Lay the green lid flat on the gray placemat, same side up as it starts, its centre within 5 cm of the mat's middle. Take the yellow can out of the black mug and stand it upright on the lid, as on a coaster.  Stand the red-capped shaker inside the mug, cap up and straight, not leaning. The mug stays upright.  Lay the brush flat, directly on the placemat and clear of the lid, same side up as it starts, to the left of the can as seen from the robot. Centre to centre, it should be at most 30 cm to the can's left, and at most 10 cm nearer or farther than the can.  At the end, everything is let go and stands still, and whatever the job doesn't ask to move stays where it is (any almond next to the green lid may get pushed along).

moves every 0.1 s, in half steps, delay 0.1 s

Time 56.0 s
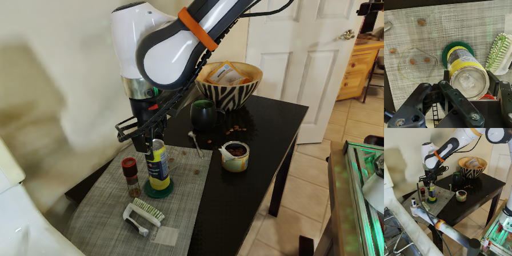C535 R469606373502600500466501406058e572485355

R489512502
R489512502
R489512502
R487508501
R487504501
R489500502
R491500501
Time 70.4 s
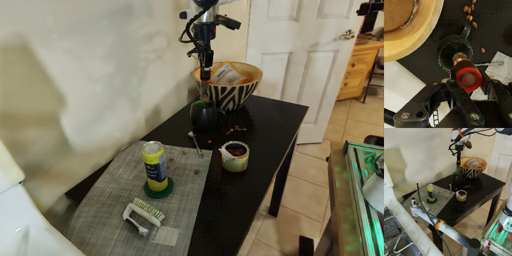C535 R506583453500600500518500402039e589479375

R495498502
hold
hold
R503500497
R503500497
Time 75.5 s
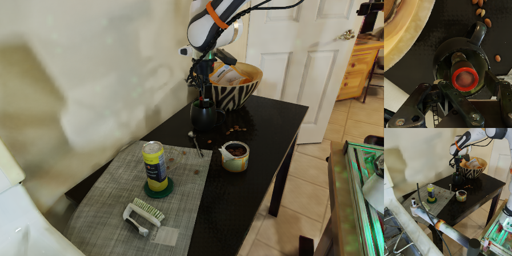C535 R505611453500600500518500402058e579487381

hold
hold
R499502504
R501504503
R501482503
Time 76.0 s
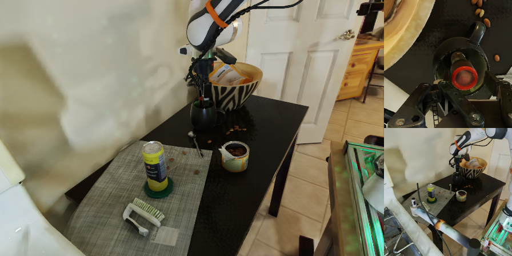C535 R505610453500600499518499402058e579487380

R501458503
R501422503502500501515
R504392501502500501515
R508376501502502501528
R510372497503502499518
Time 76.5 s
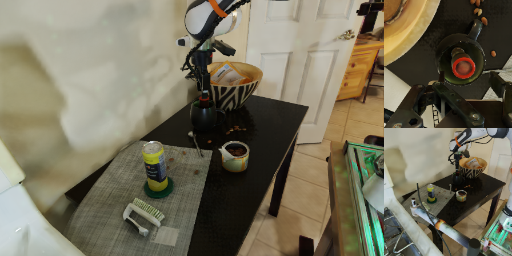C535 R503601454500600499519499402071e582485379

R511410498503502499515
R510450497503502499508
R510486497
R509502499
R508506501
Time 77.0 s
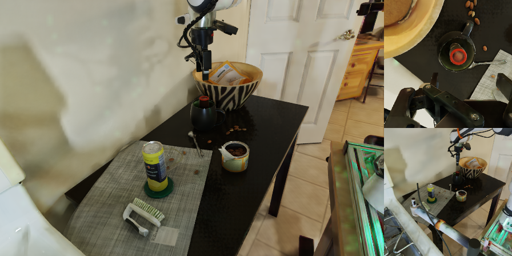C535 R504586453499600499520499402088e587480376

R508506501
R506506500
R503504499
hold
hold
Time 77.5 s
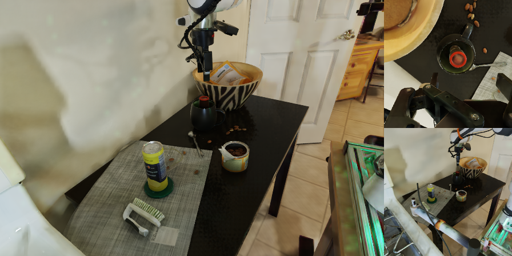C535 R505587453501600499519499402088e587480376

hold
hold
hold
hold
hold
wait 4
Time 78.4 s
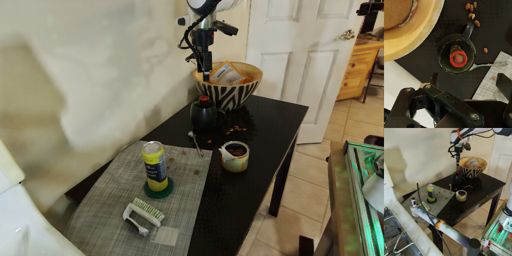C535 R505587454500600500519500402088e587480376

hold
hold
hold
hold
hold
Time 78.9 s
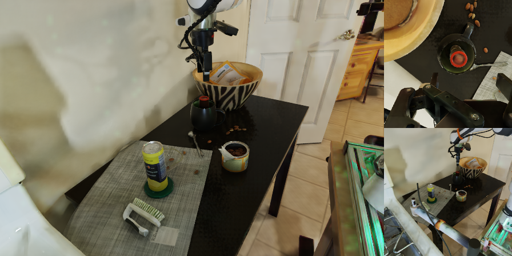C535 R504587454500600500519500402088e587480376

done
